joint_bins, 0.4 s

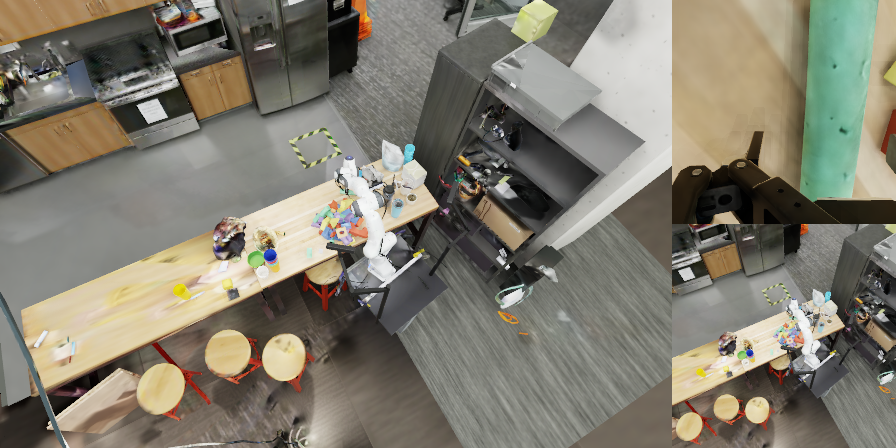R joints -6 23 -16 -102 14 112 -71, 562 -183 24, -17 16 -97, -66 72 23, 84. Camera -641 914 2639, 35 -29 -89, -63 -78 0

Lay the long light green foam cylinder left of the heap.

128 129 128 129 129 127 128 70
